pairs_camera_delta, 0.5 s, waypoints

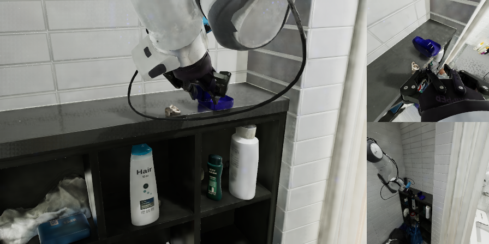R 47 -56 703, 27 43 86, 89 22 -40, 48. Camera 545, -1 -93 -36

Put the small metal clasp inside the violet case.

position x=-29 y=-21 z=+8 rotation rx=-9.7 ry=+16.2 rz=+18.3 grip=+8
